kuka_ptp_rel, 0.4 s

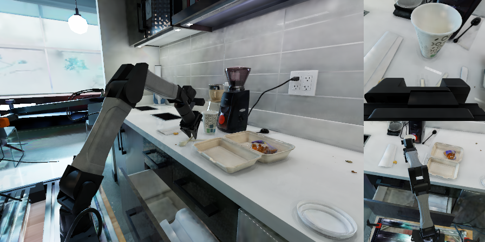R joints 22 126 106 -29 2 2, 516 201 13, 62 21 -75, 33 -94 1, 29. Camera -1 -460 287, 55 80 -23, 82 -57 -1

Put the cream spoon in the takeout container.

PTP_REL {A1 0.07, A2 0.14, A3 0.17, A4 0.09, A5 0.06, A6 0.06}
GRIP(28.1)
